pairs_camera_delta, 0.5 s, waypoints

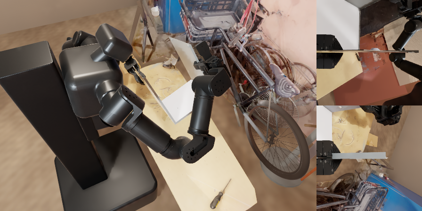R 199 -214 1103, -21 -26 94, 81 -58 2, 3. L -88 -138 1300, 54 74 -40, -81 58 -3, 3. Camera 1114, 0 -64 -77

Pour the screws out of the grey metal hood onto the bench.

R: position x=+15 y=+29 z=-6 rotation rx=+2.6 ry=-1.8 rz=+3.3 grip=-3 | L: position x=+5 y=+4 z=-13 rotation rx=+2.2 ry=-1.8 rz=+3.3 grip=-3
